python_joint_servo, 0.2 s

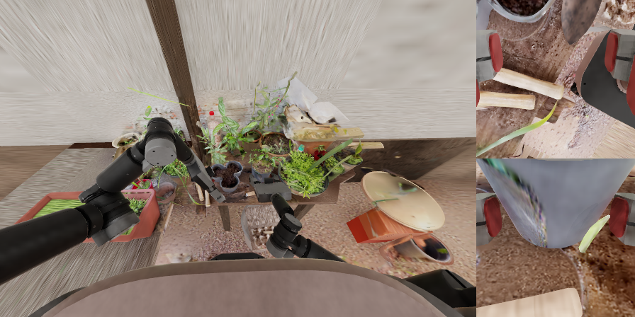R joints -100 109 -151 88 -65 -69 -120, 552 -160 33, 82 2 -58, 2 -100 0, 102. L joints -138 -103 145 -86 -36 106 -8, 432 99 97, 11 -24 -97, -89 -45 1, 106. Torso joints 34. Base. Camera 79 0 703, 68 -2 -73, -3 -100 0
right.servo_j([-1.749, 1.894, -2.627, 1.536, -1.135, -1.202, -2.086])
right.gripper.move(0.102)
left.servo_j([-2.415, -1.805, 2.523, -1.498, -0.630, 1.845, -0.142])
left.gripper.move(0.106)
torso.move(0.034)
base.move(0.000, 0.000, 0.000)

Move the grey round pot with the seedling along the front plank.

right.servo_j([-1.748, 1.899, -2.627, 1.539, -1.129, -1.208, -2.097])
right.gripper.move(0.097)
base.move(0.000, 0.000, 0.001)
